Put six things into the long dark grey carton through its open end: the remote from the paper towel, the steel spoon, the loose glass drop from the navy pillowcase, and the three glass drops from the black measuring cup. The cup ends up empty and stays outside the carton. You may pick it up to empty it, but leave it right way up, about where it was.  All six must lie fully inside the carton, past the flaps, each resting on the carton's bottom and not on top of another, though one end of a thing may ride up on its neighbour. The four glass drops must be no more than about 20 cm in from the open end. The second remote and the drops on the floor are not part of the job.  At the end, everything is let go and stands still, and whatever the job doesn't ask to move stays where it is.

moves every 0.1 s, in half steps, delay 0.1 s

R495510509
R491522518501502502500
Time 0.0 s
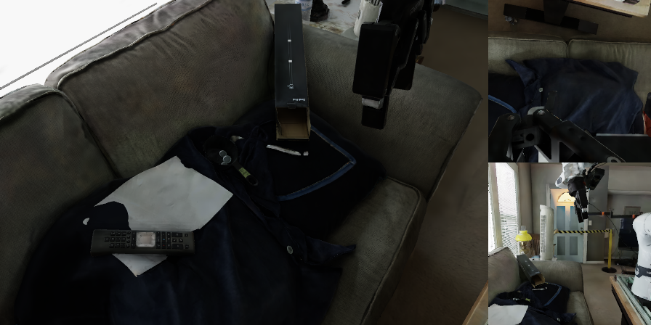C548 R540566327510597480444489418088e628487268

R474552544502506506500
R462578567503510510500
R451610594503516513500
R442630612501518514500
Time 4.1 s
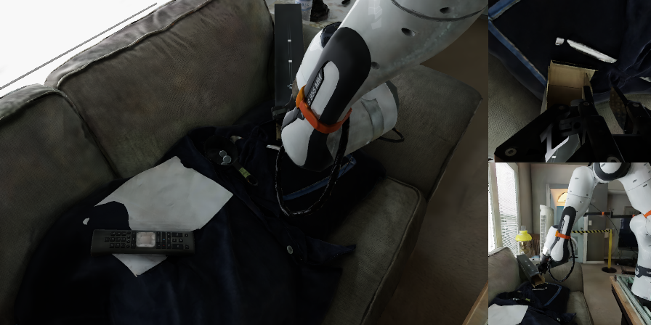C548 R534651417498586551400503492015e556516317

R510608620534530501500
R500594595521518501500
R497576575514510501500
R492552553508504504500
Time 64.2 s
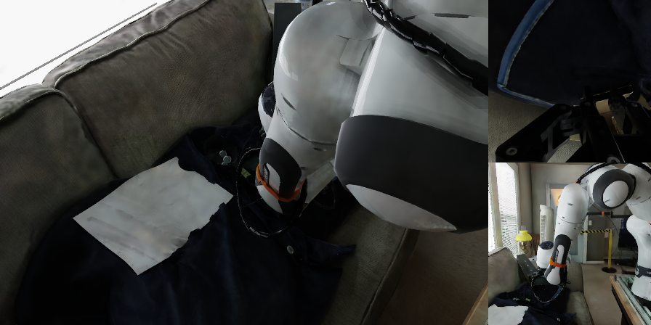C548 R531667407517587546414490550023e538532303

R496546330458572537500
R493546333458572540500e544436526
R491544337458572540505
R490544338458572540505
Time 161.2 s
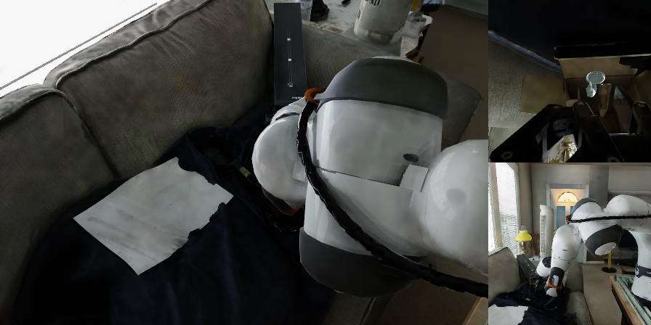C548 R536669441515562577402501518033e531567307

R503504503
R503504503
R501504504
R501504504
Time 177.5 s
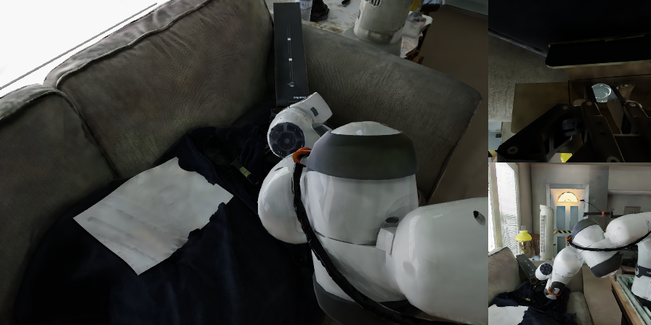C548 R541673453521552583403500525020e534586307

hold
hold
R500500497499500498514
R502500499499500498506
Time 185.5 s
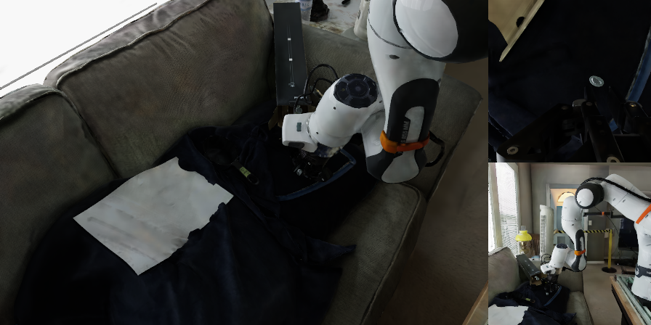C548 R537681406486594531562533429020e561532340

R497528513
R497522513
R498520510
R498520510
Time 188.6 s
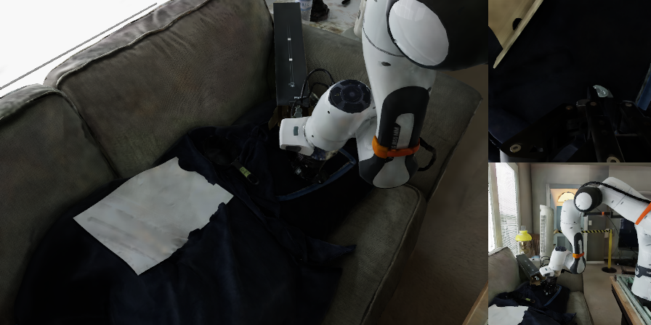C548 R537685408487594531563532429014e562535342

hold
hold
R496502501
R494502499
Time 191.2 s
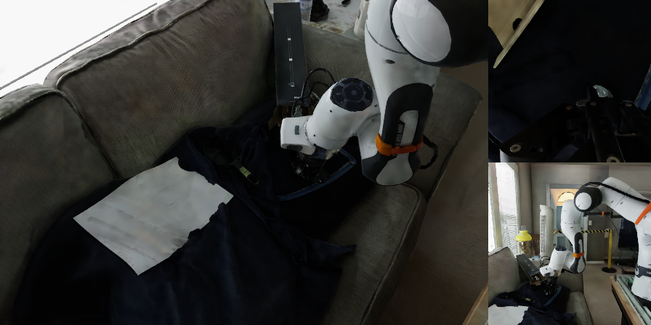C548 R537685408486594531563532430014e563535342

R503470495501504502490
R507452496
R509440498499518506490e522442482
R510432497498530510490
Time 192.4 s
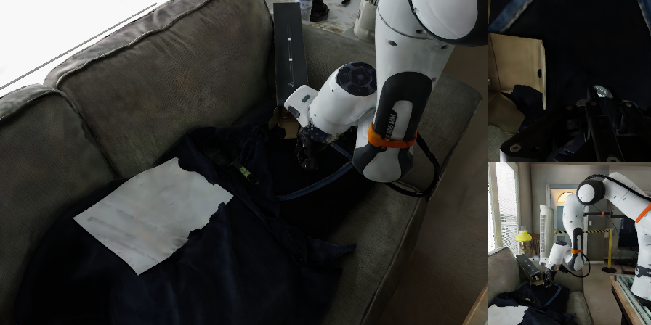C548 R537674414486591538492537408014e563528338

R510464510510584528490
R512466511513584528490e444496440
R514470514516582529490e442506441
R517474515518580529490
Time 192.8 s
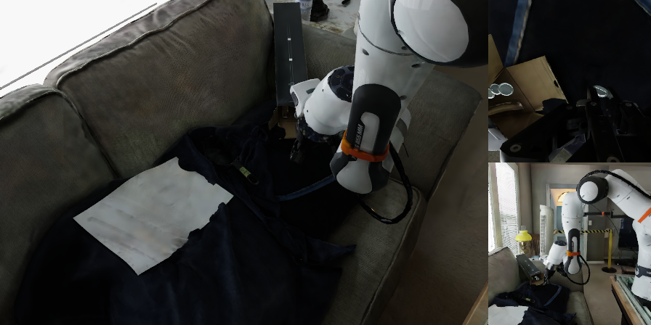C548 R536670417491588547449536422014e556528332

R517478515521578532490
R521478519524578532490
R522476524527578533490
R521474526527578533490
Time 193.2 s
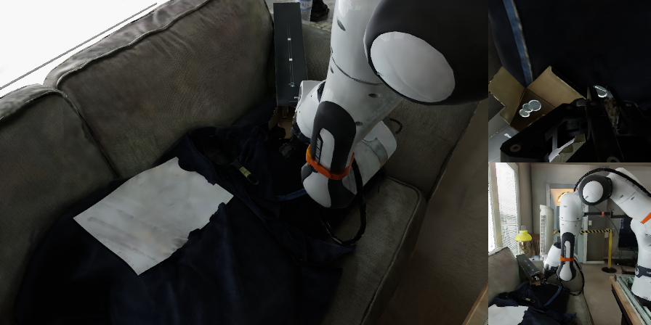C548 R536669419497583555417529452014e548532324

R518470529528576534490
R515470534529574536490
R516474541531570534490
R515478547532566533490
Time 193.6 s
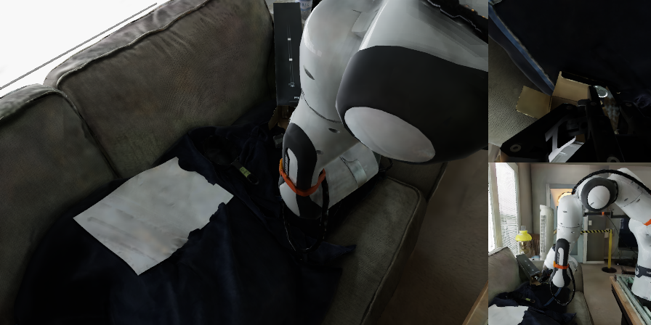C548 R537666422505577564402514490014e540539316

R516492561536550525490
R515502575540538517490
R517518587541522506490
R516528595540512498490
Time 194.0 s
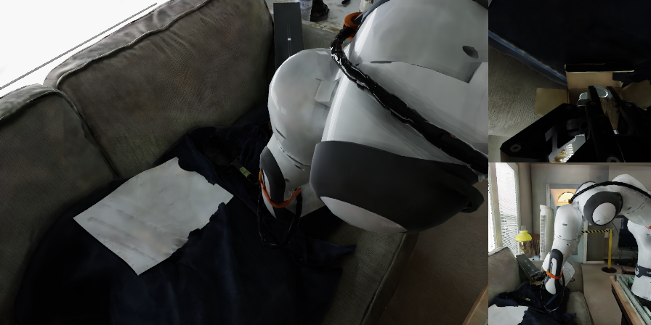C548 R538667429511568573401501514014e534552310

R512530591535504495490
R507528585531500493490
R503516573523500494490
R499502562519498495490
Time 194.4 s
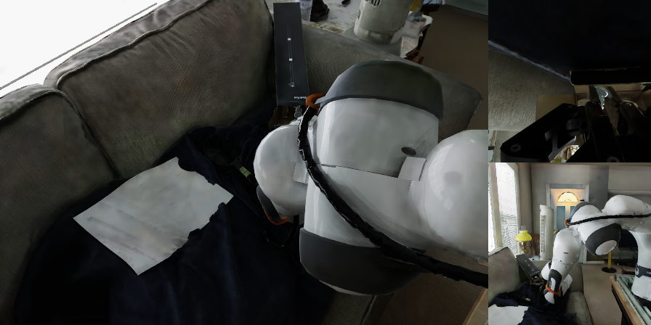C548 R541675439515558580401501517014e532571308

R492490548513498497490
R493486536509500498490
R496486524507500499490
R498488517
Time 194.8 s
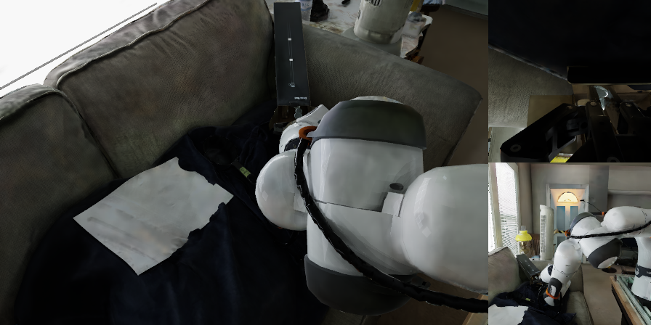C548 R541675443514554583401501516014e533579308

R500488513
R500488513
R500486513
R500486513
R500486513
R500486513
R499486511
R500484510
R499482508
R501478507
R501478507
R499476506
R499476506
R499476506
R499476506
R499476506
R499476506
R499476506
R499476506
R499476506
R499474506
R499472506
R500468503
R500464503
R498462501
R500460500
R500460500
R500460500
R502462499
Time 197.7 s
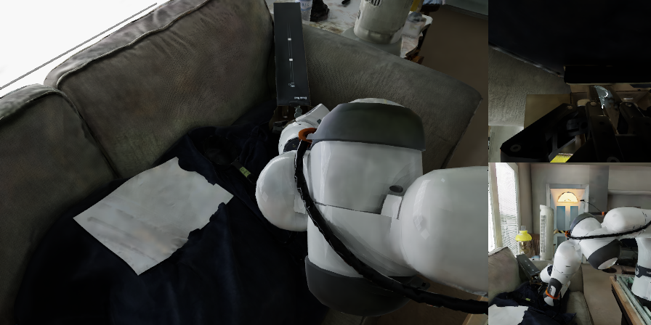C548 R540675444514554583401501516014e533580308

R502462499
R502466499
R503472497
R505482496
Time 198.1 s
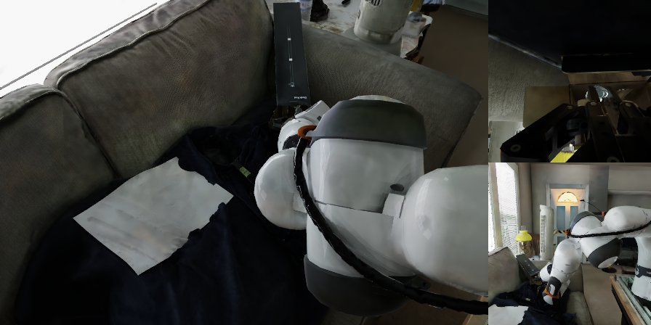C548 R540671444514553584401500516014e533578307

R504492499
R504500499
R501504502
R500504503
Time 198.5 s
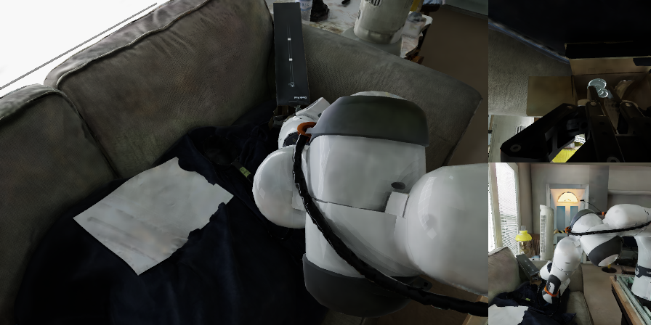C548 R541670444515553584401501516014e532577307

R498504501
R498504501
R498504501
R498504501
R498504501
R498504501
R498504501
R498504501
R498504501
R497504503
R498502504
R498502504
R500502503
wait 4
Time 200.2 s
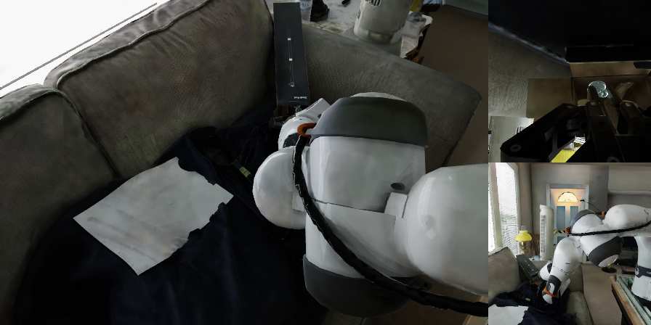C548 R540670444514553584401502516014e532577307

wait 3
R500500500
R501502502
R501508504
R501512507
R502516509
R502518512
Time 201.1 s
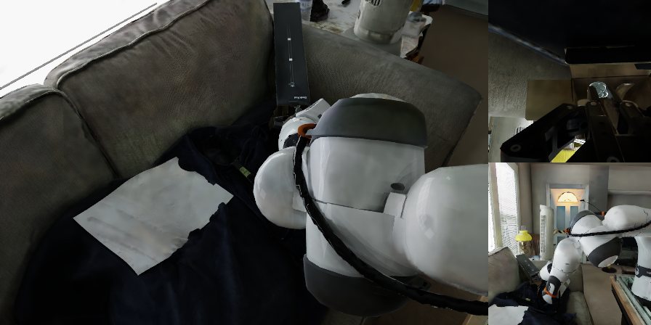C548 R540671444514552584401501516014e533578308

R500516510
R502512509
R499508506
R499504506
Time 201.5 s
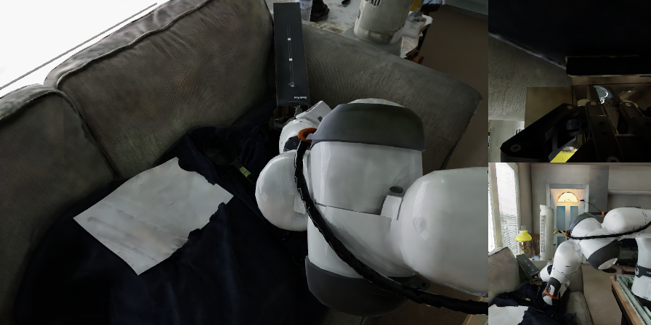C548 R541673445514552584401501516014e533580308

hold
hold
hold
hold
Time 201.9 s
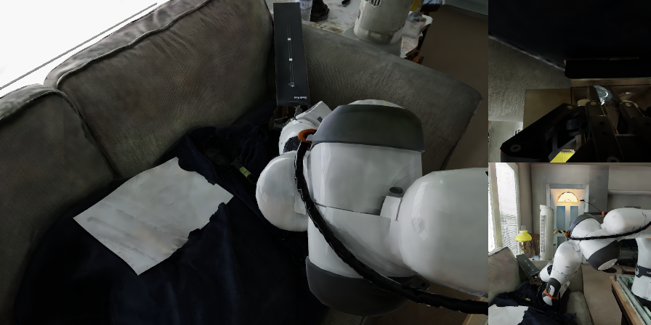C548 R540673446514552584401501515014e533581309

hold
hold
hold
hold
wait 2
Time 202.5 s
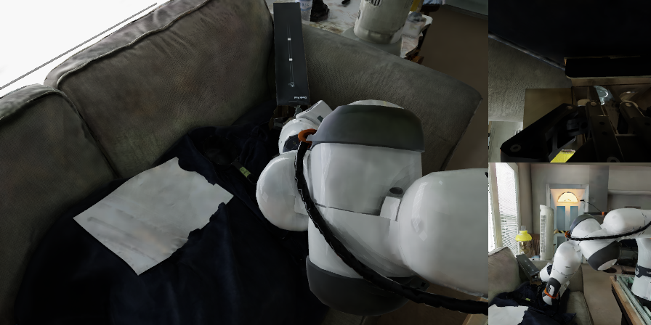C548 R541673446514552584401501516014e533581309

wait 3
R500500500
R499500506
R502500512
R500498518
R501498523
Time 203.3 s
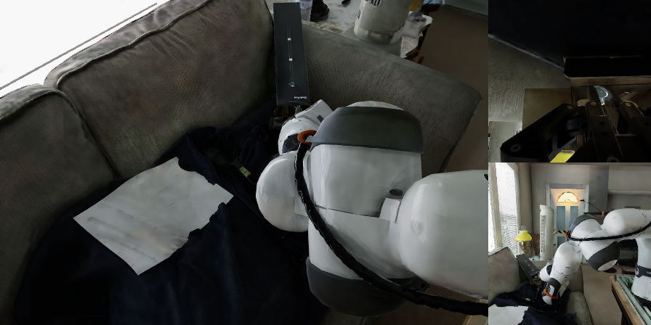C548 R541673447515552584401501516014e534581309

R500500528
R501500530
R502502532
R501502530
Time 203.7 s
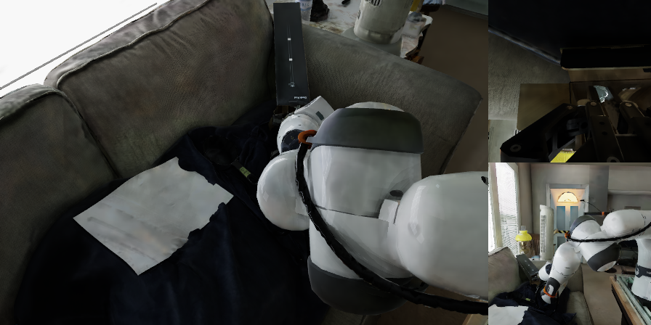C548 R541672450515552584401501517014e534582310

R502502524
R501502520
R500504516
R499504511
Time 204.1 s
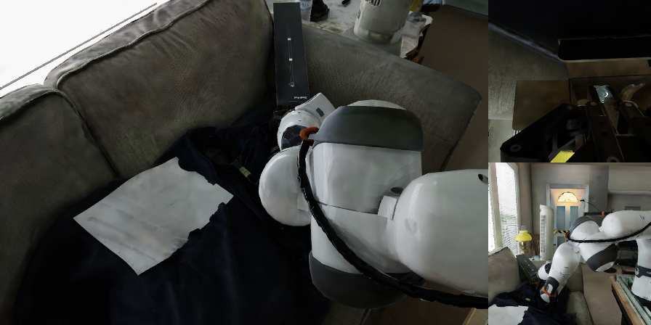C548 R541672452515552584401501517014e535583311

R499504508
R501504507
R502504509
R502502509
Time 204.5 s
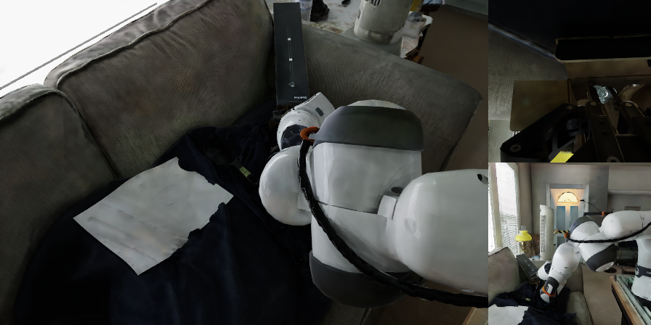C548 R541672452515552584401501517014e535583311

R502502506
hold
hold
hold
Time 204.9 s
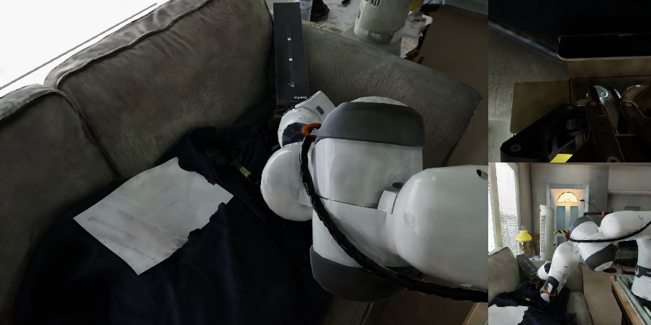C548 R541673454515552584401502516014e535583313

hold
R497500497498500501514
R497500497498500501507
R497500497498500501507
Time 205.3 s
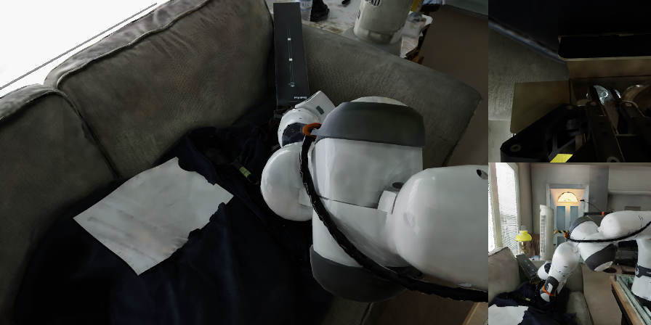C548 R541673454514552584401502516021e535583313

hold
hold
R499500496
R499500496
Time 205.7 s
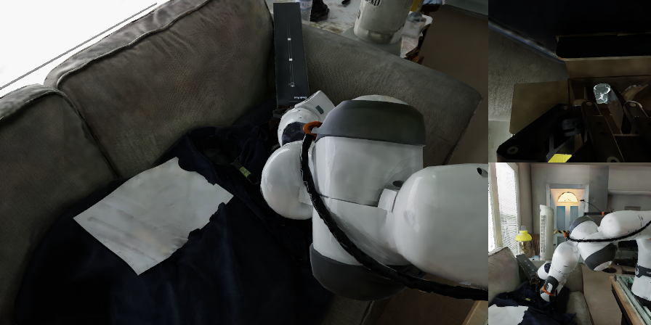C548 R541673454514553584401501516020e535583313

R499500496
hold
hold
hold
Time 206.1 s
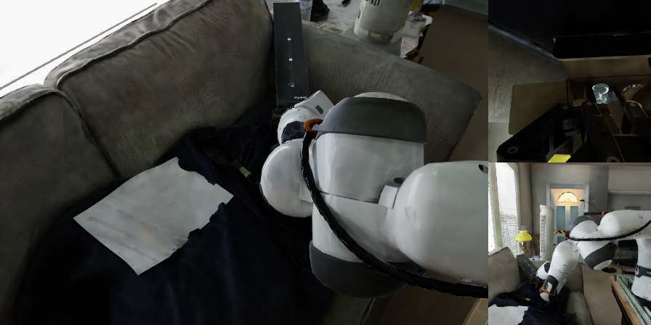C548 R541673454514553584401501516020e535582313

R503500497
R503500497
R503500497
R503498497
R504498499
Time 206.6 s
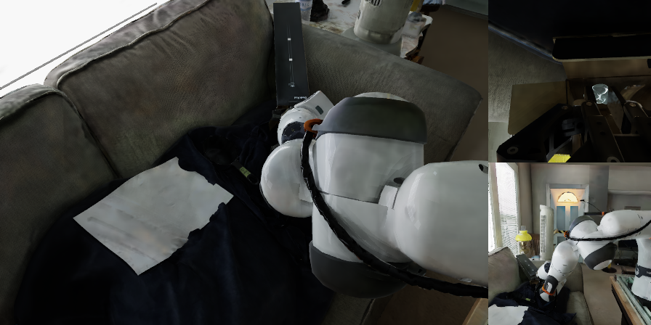C548 R541673453514553584401501516020e535582313

hold
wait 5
R499496496
R498494491
R497484474
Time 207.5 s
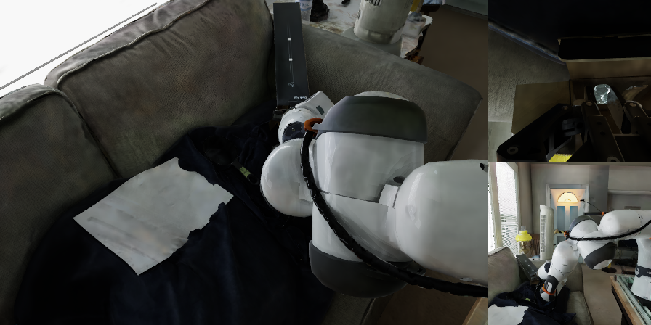C548 R541673453515553583401501516020e535581313

R496474460497500500500
R492460437493500501500
R493450418486500501500
R492436398474496503500
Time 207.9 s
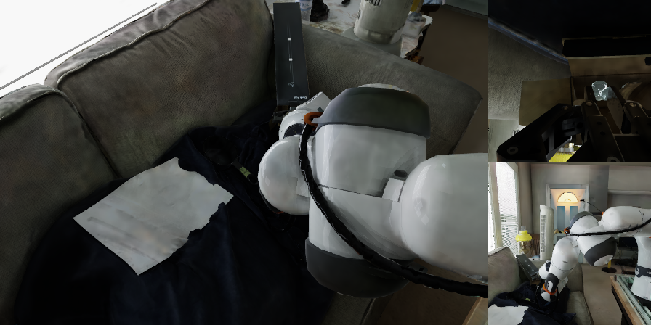C548 R540670447514555583401502515020e534572312

R495426386464492503500
R495418383461488503540
R496414384461484503540
R500426405468486502540
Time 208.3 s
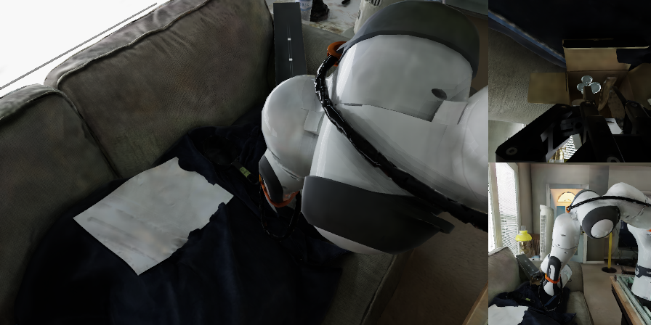C548 R537662432508566574400504508032e535550311

R504444422478488502540
R512468449487494500533
R518488472494498499523
R522502489499502498514
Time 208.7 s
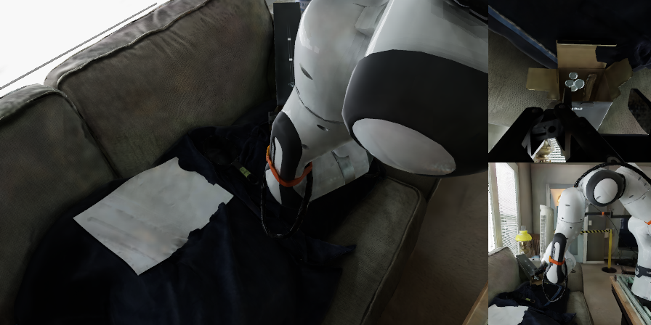C548 R534654422503573568400503501070e541532312

R523506502500504497505
R522506508
R522504511
R519504510
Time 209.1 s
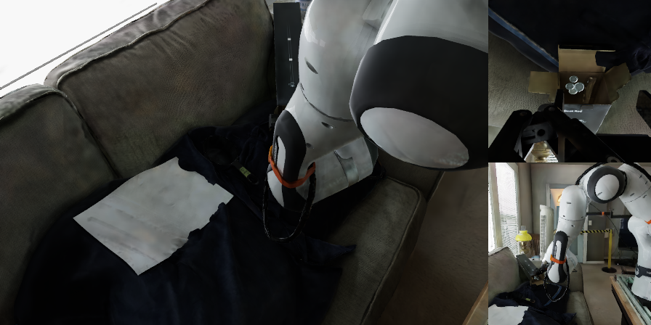C548 R535654421503574567400503501075e542530311

R514502511
R510502510
R506502508
R502502506
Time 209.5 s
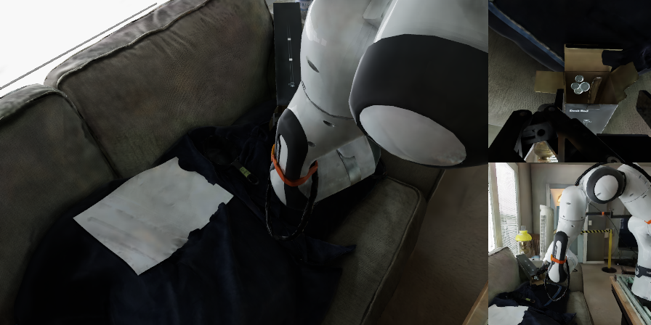C548 R537654422504574568400504502075e542530312

R498502504
R495502504
R494500502
R494500502
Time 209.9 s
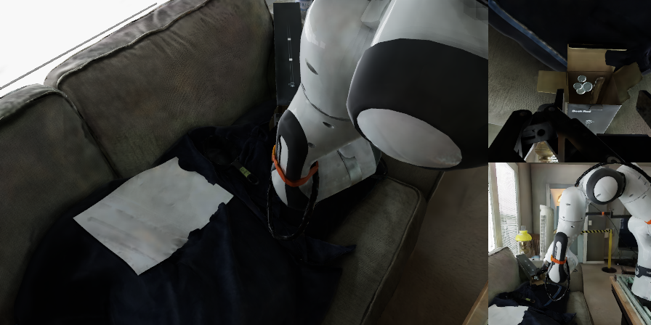C548 R538655422505573568400504502075e541531312

R496500501
hold
hold
hold
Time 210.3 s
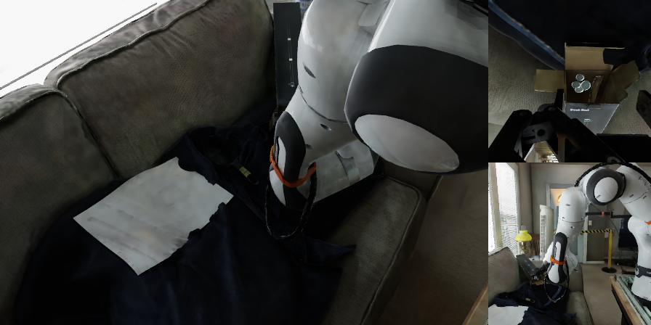C548 R537655423505573568400504502075e541531312

hold
hold
hold
hold
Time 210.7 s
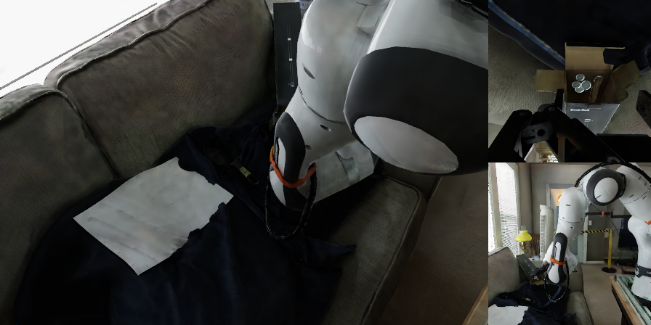C548 R537655423505573568400504503075e541532312

hold
hold
hold
hold
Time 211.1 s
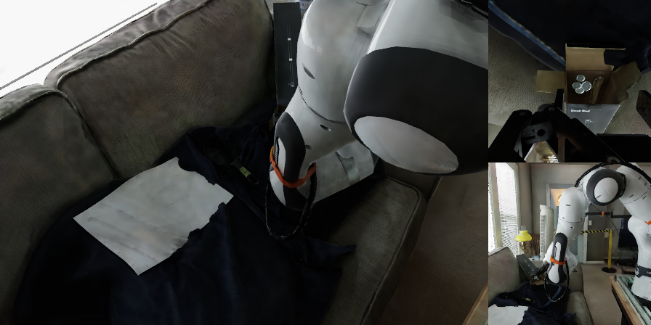C548 R537655423505573568400504503075e541532312

hold
hold
hold
hold
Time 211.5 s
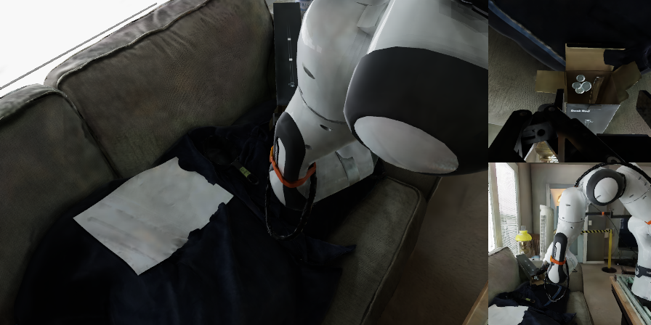C548 R537655423505573568400504503075e541532312

done
